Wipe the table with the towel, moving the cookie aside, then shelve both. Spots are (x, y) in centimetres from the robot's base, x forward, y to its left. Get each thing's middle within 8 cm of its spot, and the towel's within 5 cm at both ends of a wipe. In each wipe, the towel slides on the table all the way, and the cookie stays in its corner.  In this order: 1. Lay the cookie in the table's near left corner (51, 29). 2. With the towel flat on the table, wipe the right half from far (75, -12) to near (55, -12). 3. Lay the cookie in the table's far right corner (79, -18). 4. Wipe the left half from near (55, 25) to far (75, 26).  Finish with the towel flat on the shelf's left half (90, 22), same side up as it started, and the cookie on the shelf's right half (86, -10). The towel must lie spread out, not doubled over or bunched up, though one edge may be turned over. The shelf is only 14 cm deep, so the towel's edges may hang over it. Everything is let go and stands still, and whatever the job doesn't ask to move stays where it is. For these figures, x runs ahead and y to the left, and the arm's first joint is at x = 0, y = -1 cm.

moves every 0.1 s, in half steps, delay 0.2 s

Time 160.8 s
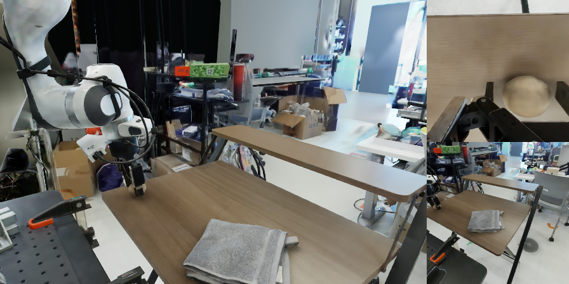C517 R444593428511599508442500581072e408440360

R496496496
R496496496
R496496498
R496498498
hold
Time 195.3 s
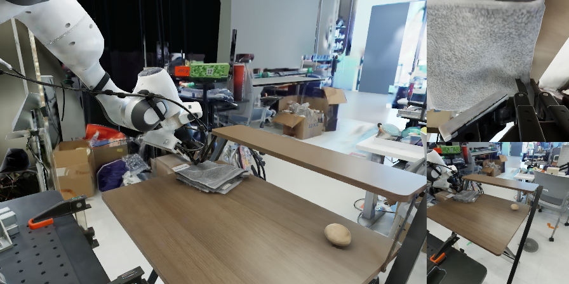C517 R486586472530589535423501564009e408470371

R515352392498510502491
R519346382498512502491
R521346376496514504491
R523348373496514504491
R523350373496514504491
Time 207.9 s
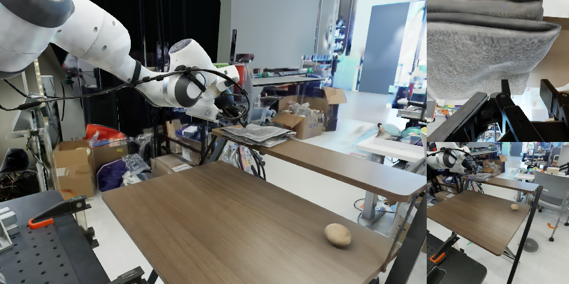C517 R525557484552572546433500575040e421487367

hold
R496500502
R496498502
hold
hold
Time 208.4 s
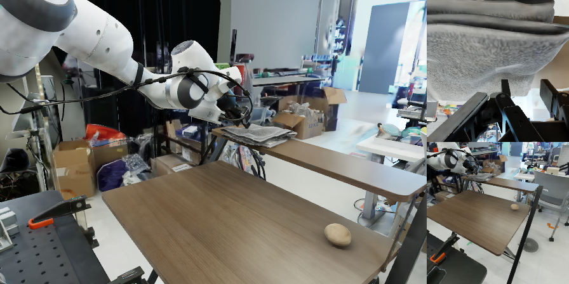C517 R526557483552572546434501575040e422488366

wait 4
R496476498
R494452496
R492428482
R489412466
R490432422
R489458384
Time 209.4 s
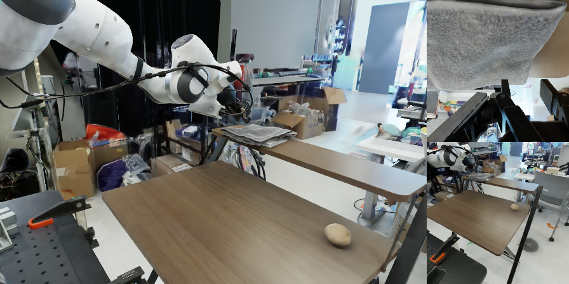C517 R527551483553571546434500575040e422483366

R486490342496498504500
R482510316494496504500
R477514299494496504500
R473510295494496504500
R475504295494496504500
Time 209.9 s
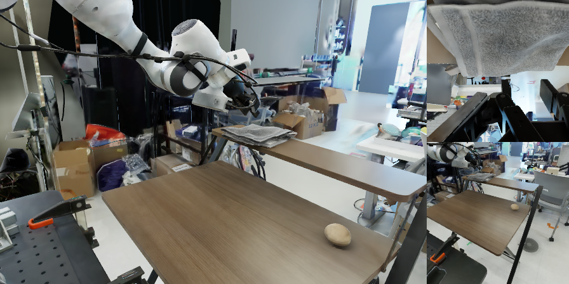C517 R531545465554570547435499576040e421462363

R477500299494494502500
R491506304490494504505
R502514308488496504505
R518530314484498508514
R528542325482500512510
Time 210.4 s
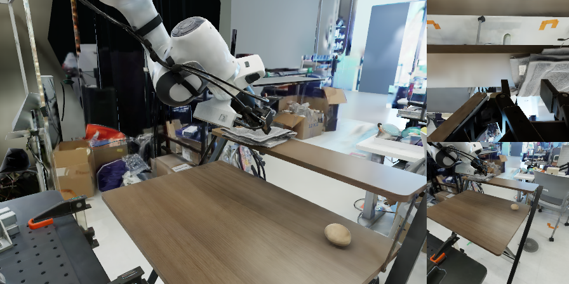C517 R534549431551572546436497576043e436444344

R538552337482502514517
R544558347482502518509
R551560353482502518517
R559562353482502518510
R567564358482502516518
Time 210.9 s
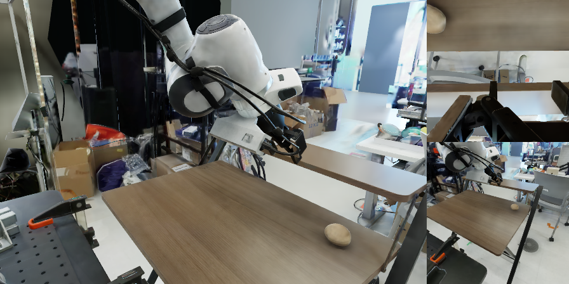C517 R544558400546581538439498579066e445440329

R575568362484504516510e543540459
R575574390486502512512e547556469
R572582414488504510500
R557580457494504506500
R546578495
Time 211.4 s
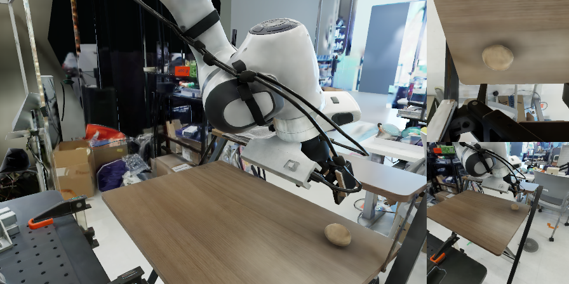C517 R555569374537589528441499581087e451444322

R532556513
R522536513
R516518508
R512506506
R510502504
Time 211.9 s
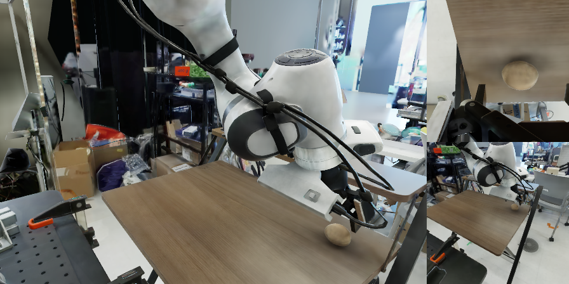C517 R561579371535590526441499581088e455453321

R506504502
R504506500
R502508496
R502506496
R502502496
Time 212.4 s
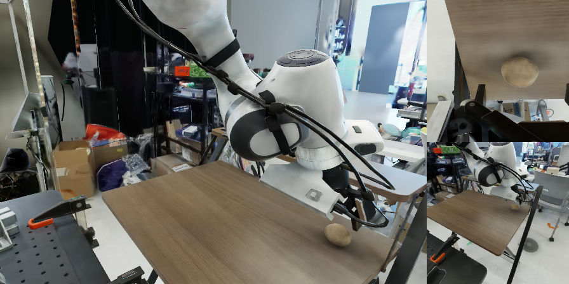C517 R562579372535590526442499581088e456454322

hold
hold
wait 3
R506514506500500500491
R512530510500500500491
R520548516500500500491
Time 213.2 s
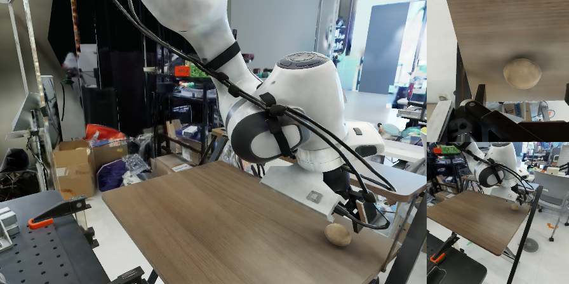C517 R562580371535590525442500581088e456455322

R526562519
R528562519
R530560519
R524540515500500498460
R520522508500500498460
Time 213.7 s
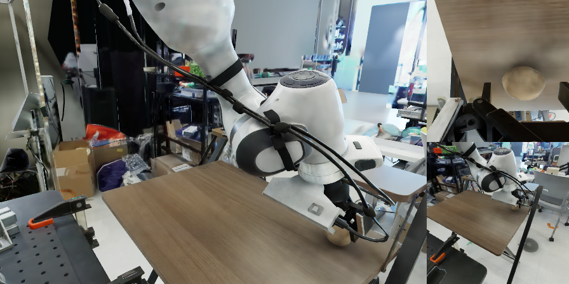C517 R564587373535590525442500581078e457461324

R514508506500500500460
R510502502500500500460
R508500500500500500460
R504502500502500500460
R502502500500500500460
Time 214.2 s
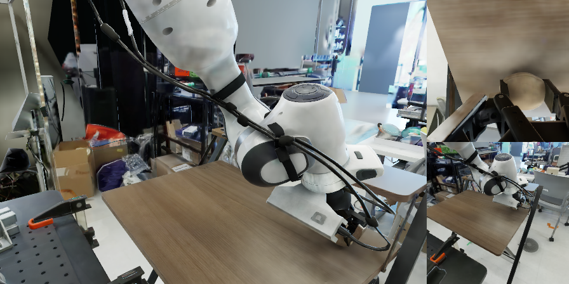C517 R566591375536590525442501581043e458468325

R500504500500500502460
R500502500500500502460
hold
hold
hold
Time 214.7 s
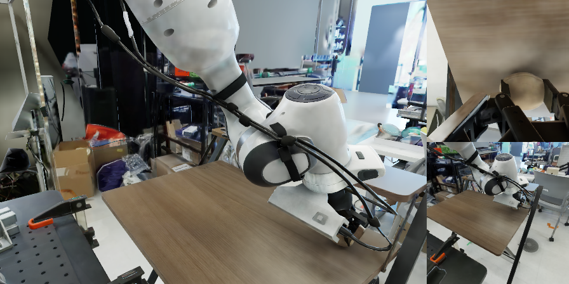C517 R567592375535590525442501581041e458468325

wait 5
R496476502
R492452506
R482404512
R472362517
R456328519
R442312515
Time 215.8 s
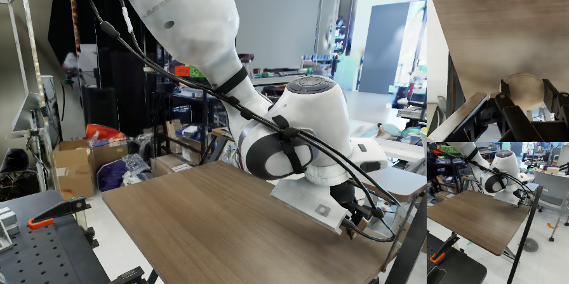C517 R569586377537590526442501581041e457465326

R444326521
R451348527
R485402554
R518446578
R546488595
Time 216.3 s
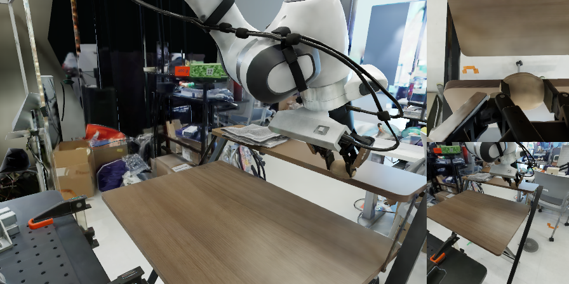C517 R567555385536589526441500581041e450447328

R572512608
R570538588
R560554565
R543564537
R532562519
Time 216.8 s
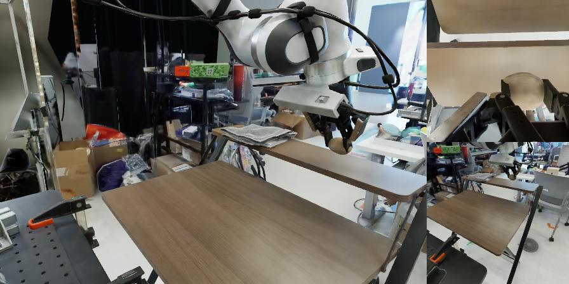C517 R572551400533591525442500581041e450455334

R522540511502500496531
R516518508502500496531
R514500506502500496531
R510494504502500496523
R508494502502500498513
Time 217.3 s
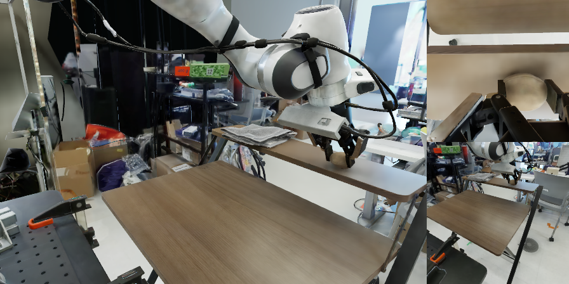C517 R575560403534591524442501581053e453467336

R506498502
R506500500
R504502500
R504502500
hold
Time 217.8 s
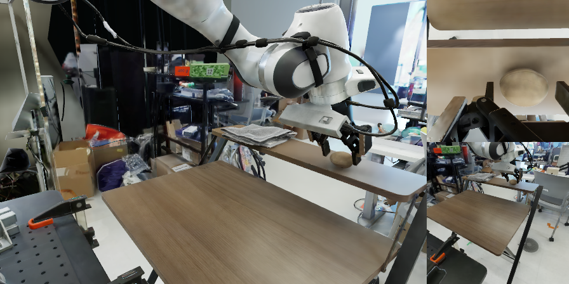C517 R576559404535590524442501581072e453468336

hold
hold
hold
hold
hold
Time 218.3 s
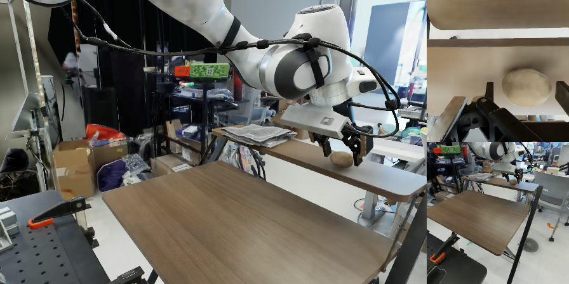C517 R577559404535590525442501581072e453468336

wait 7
R488478494502500500505
R480454488502500500505
R465416475500500500512
R447386465500500502508
R437384461500500504510
R431396460
R437436469
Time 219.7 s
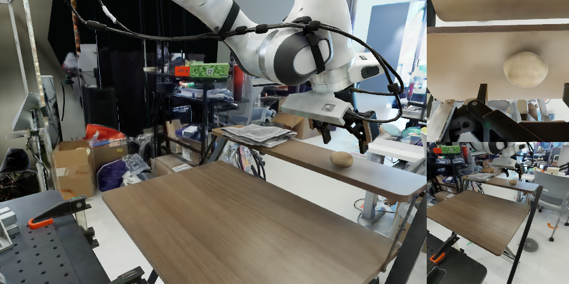C517 R577550403537589526443500582085e451461335

R445472475496496504500
R454496481496496504500
R464504483496496502500
R472502485
R478496487
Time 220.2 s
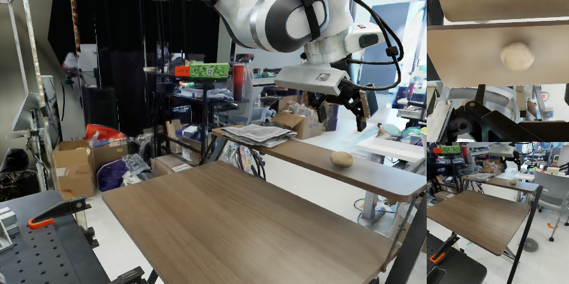C517 R572539400536590526443499582088e447448333

R478496489
R480502490
R486510490
R492514490
R500512492
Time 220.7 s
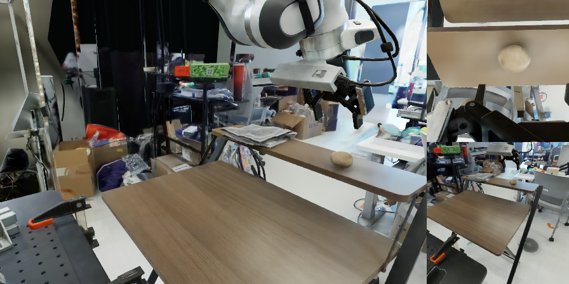C517 R569538399536590526442500581088e446445332

R504508496
R506502502
R506500504
R506500506
R506500504
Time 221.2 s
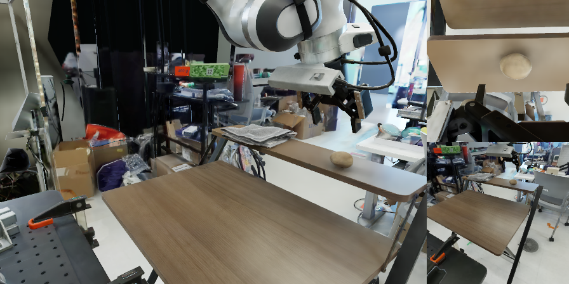C517 R568539398535590525442500581088e445444332

R506500504
R506500502
R506500502
R506500504
R506500504
R504502502
R504504502
R502506502
R502504500
hold
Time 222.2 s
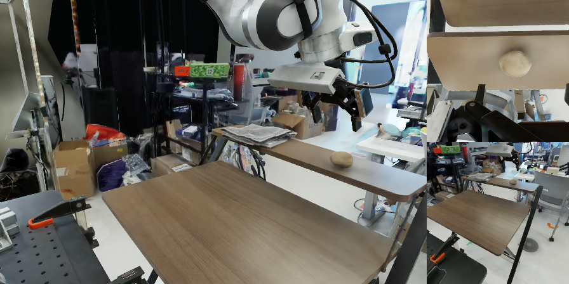C517 R568539398536590525442500581088e445444333

hold
hold
hold
hold
hold
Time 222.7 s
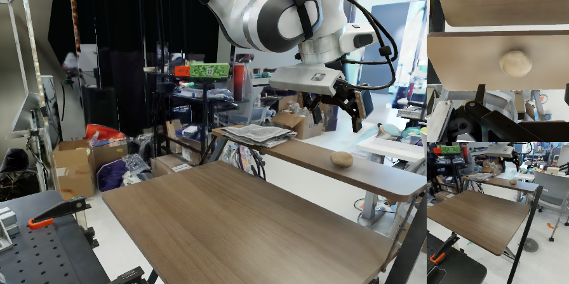C517 R569539398536590525442500581088e446445333

hold
hold
hold
hold
hold
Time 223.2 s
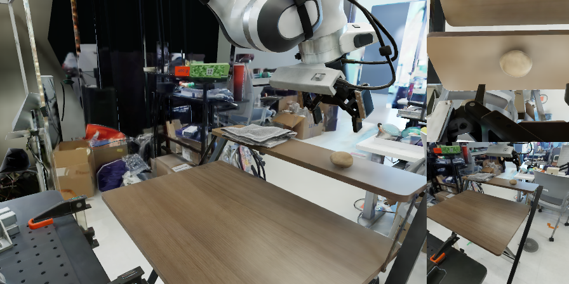C517 R569539398536590525442500581088e446445333

hold
hold
hold
hold
hold
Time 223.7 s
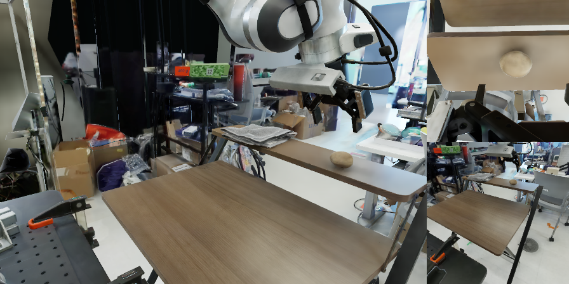C517 R569539398536590525442500581088e446445333

done
